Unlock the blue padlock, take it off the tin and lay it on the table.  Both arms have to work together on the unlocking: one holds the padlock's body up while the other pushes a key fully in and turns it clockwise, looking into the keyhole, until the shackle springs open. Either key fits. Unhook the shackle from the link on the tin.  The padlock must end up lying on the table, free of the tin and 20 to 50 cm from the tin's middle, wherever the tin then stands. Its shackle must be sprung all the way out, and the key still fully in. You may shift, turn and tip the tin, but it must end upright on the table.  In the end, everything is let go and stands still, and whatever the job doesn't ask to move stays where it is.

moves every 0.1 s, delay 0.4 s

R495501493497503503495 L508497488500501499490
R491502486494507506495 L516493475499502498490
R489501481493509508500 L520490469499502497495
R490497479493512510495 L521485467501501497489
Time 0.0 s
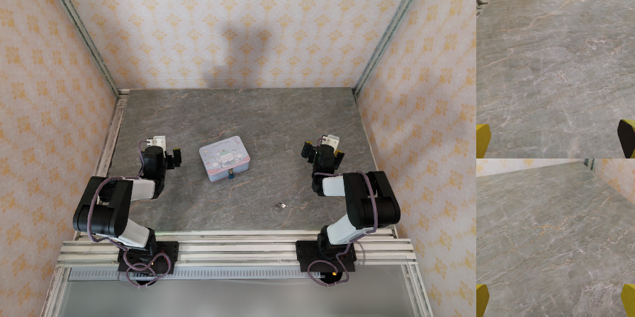C561 R592716387531542585594501466093 L433719387488549586599507509093

R493497478492515510495 L517488465499499497489
R495497480492515510500 L513494464497498498494
R494496480492516510500 L513496464497497498489
R495496478491517510500 L514499463496496499489
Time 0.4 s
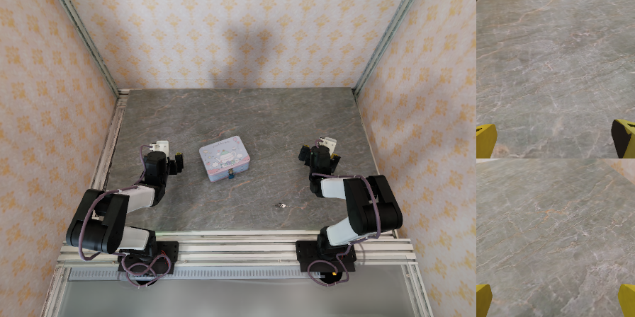C561 R589718383530549582593503464088 L438717380494549587600505504081

R495495479492516509500 L512501465495496499495
R495495477491516509491 L512501466497494500495
R495495475491517509491 L512503467498491501495
R495494476492516508495 L513502471499491502500
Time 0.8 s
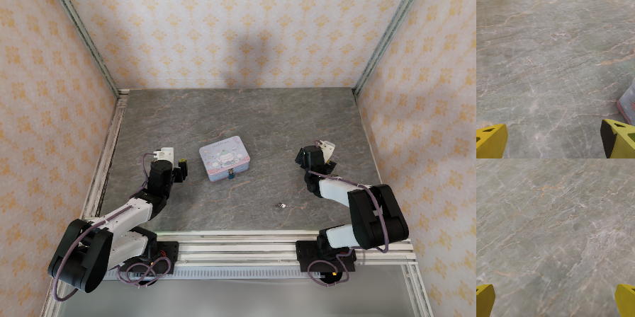C561 R584720376533561572587509452084 L448712368501549587600501498063

R495494475492516507495 L512500475501488502500
R495494474491516507495 L513494479503486501500
R496493476492515507500 L516489482505487500500
R495493475491516508495 L518489484507487499492
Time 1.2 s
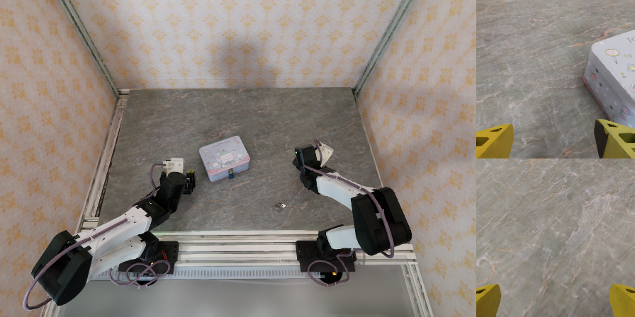C561 R579721371533571562580513442076 L458713357505552585600500494058

R493495473490516508495 L519489483508486499492
R491495474490514508500 L518489486508487499500
R490497471489514509495 L520490489509487499500
R489500468487515510495 L521492491509486500500
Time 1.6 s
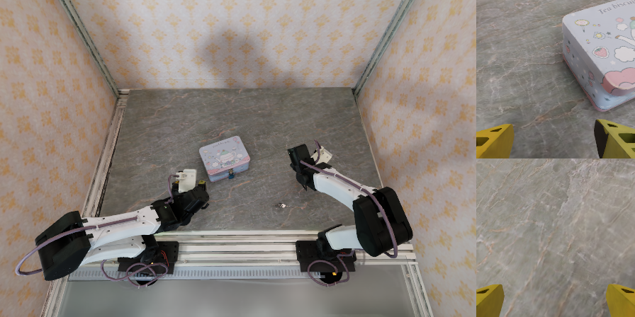C561 R577721365534579551571514431069 L467715349501553585600502497055

R491500471488513509500 L518493493509488501500
R490500470487513509495 L520495497509488501500
R489501468486514510495 L521497501510487502500
R490500471487512508500 L519497503509489503500
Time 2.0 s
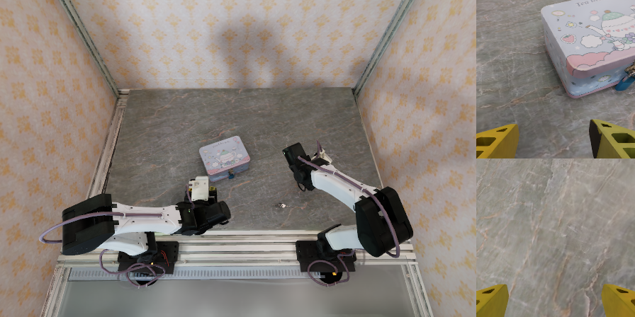C561 R572720359531585542561516422063 L478716343495552585600502504051

R489500470486512508495 L521499504509490503500
R488500468485513509500 L521499506509490504500
R490499471486512507500 L520498506509492505500
R488500467485513509495 L519500508509492506495
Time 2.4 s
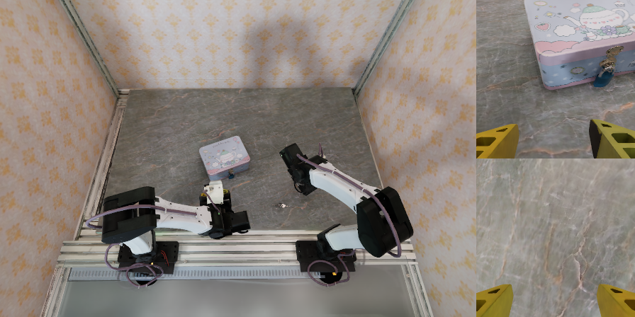C561 R568721352525592531550515415058 L489720342487550586599500515051

R487501464484514509495 L517500510509491507495
R490500469486511507500 L512497509509493508500
R490502469486512507500 L504497512508494509500
R490503469486512508500 L496494513507495510500
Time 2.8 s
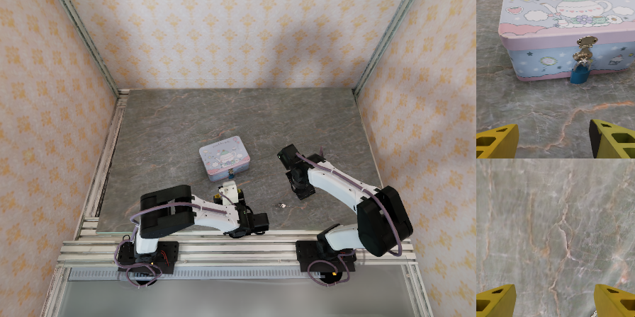C561 R564722347518596521540512409052 L498724343480548585597497525049

R491504468486511507500 L498494515507495509500
R493506469488510506494 L495494516506496509500
R497507469489509504494 L492493514506497510500
R499507471490508503500 L492492512505498510500
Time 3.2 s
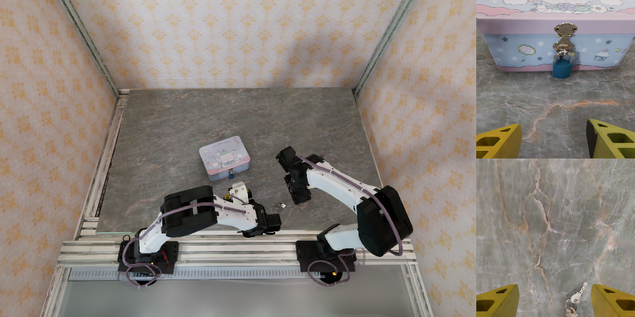C561 R559723341509599511529508405050 L505727345474546585595496532047

R499504476493507503500 L493492511505498510500
R498502480495506504500 L493492511505499510500
R497502482496506504500 L492492511505499510500
R497503484496506504500 L492492510505499510500
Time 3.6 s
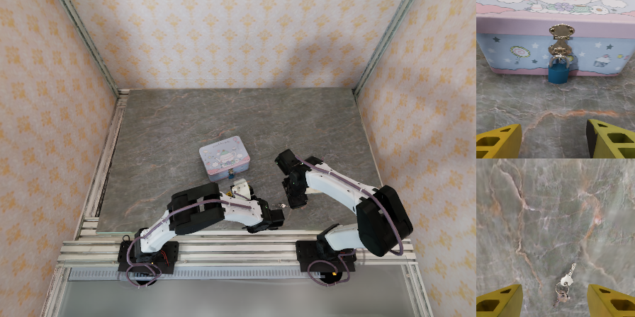C561 R556725336503600504521503402044 L505728349469545584593495537047

R497502486497505503500 L494492509505500510500
R498500488497503502500 L494492507505500510500
R499498490498502501500 L493491506505501510500
R500498492 L493490505504501510500
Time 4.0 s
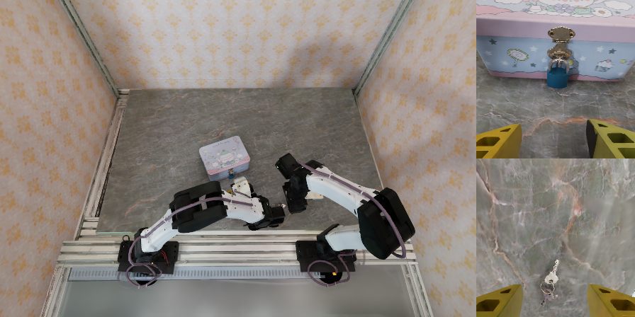C561 R556727333500600501516501401044 L505729351467544583592495539047

R501498492 L493490505504501510500
R502498492 L493490505504501510500
R502498491 L493491504504501509500
R502499491 L494494503503501507500
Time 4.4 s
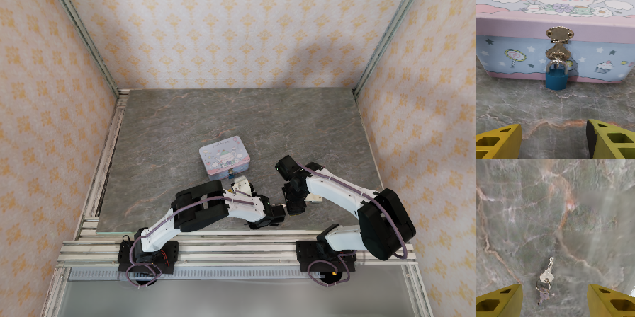C561 R555727332498600501514501401044 L505730351466544583592495539047

R503500492497501499500 L496495501501500505500
R504500493497500499500 L498498500
R504500494497500499500
R504500495
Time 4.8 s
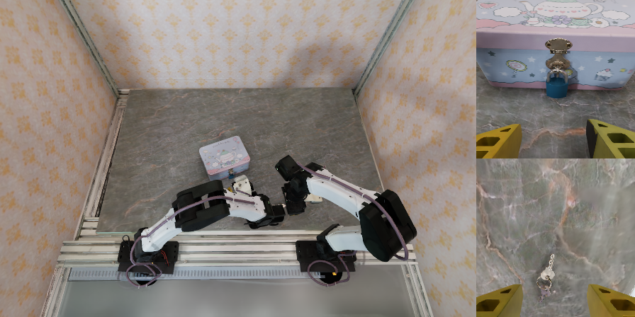C561 R554727332497600502514502401044 L504728352465539585592500539047

R503500497
R503500498
hold
hold
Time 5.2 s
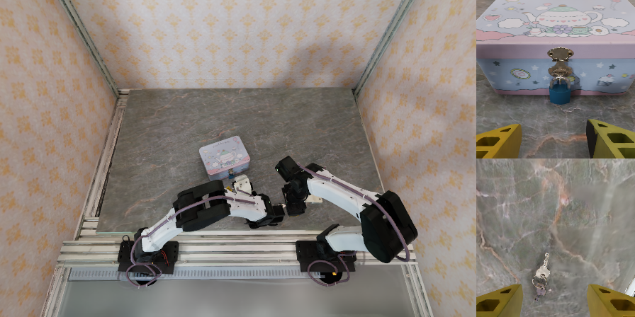C561 R555727330497600500513500401044 L504727352463537585592502539047

hold
hold
R502508506500502500485 L498506509
R504515509500504500485 L496510517
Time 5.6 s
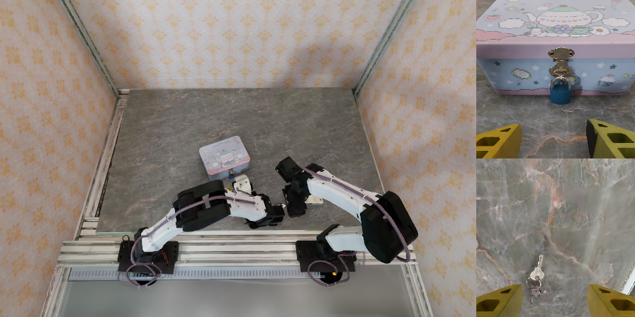C561 R555727329497600499513499401044 L503727352463537585592502539047

R503516511500504500492 L496511518
R499515512502502501492 L496512517
R495512514503501502492 L499510514500503500500
R495511514504501502500 L500509513501504500500
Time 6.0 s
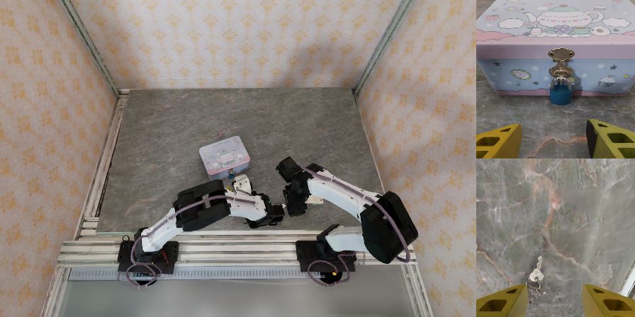C561 R556728329498600498511498401030 L503727354463538585592501540047

R496511513503501501500 L500506513501504500500
R496509512503500501500 L502502511502503499500
R496508511503500501500 L503499510502503498494
R496508510503500501500 L502497509502502498494
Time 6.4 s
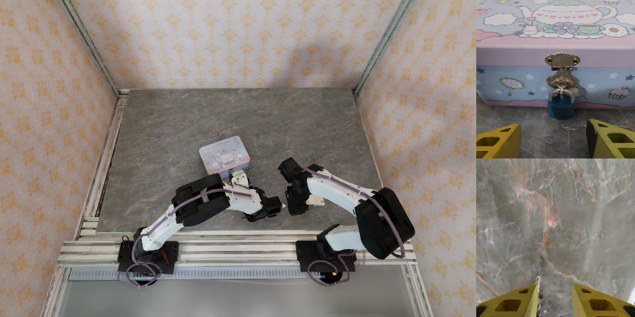C561 R557731330499600497508497400022 L501731359462539584591503541047

R496509509 L500497509502502499500
R497510509 L500496510503502499500
R496508509 L500495508503502499500
R496506509 L502494505503502498500
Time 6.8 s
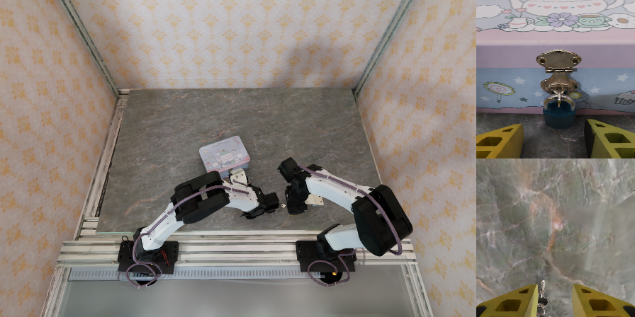C561 R557732331498600497508497400022 L500734362462539584592504539041

R496505509 L503493503503502498500
R497505508 L503493502502502498500
R497505508 L502492502502502498500
R497504507 L502492502502501498500
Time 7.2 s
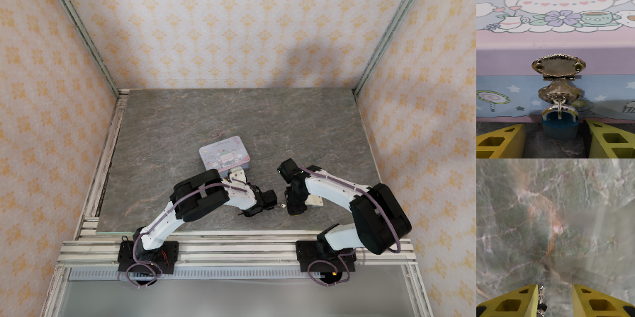C561 R557734331498600497508497400022 L499735364462539584592504539041

R498502505 L502492501502501498500
R499501503 L503492501
L502493501
L502494501
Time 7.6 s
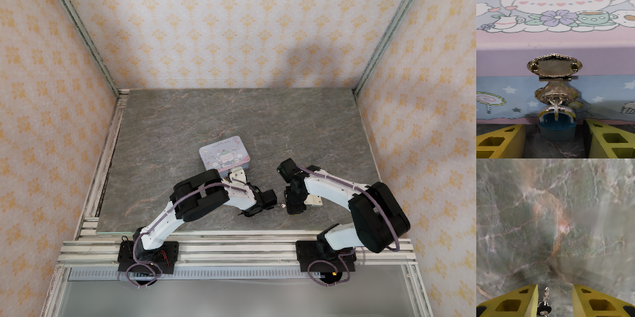C561 R557735332498600498508498400022 L499735364463538585592504538041

L501497500
hold
hold
hold
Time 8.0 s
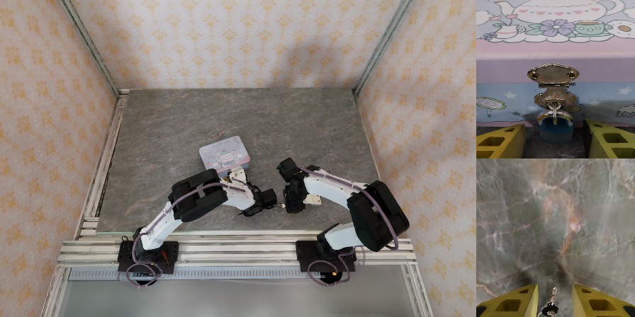C561 R556735333497600500508500400022 L500733365464538585593502538041

hold
R501501499
hold
hold
hold
hold
R500501501
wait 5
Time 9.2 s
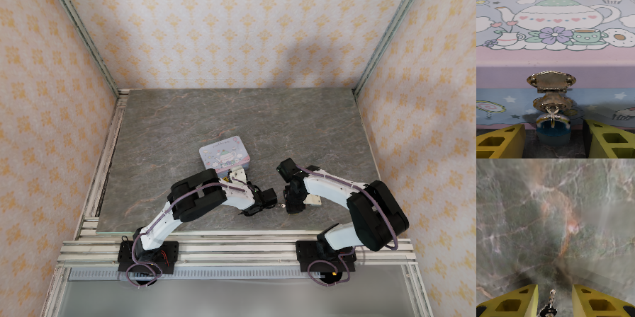C561 R556735332498600499508499400022 L500733365464538585593502538041

R499501501
R500502500
hold
hold
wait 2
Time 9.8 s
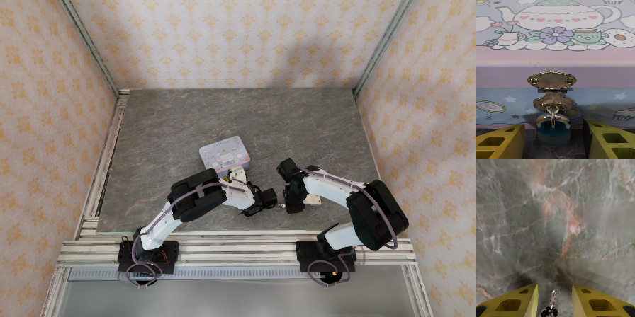C561 R556736333497600499508499400022 L500733365464538585592501538041

R498500499500500500495
R495499499500499500495
R495500498499499500493
R496501498499500500495
R496501497
R497501497
R497501497
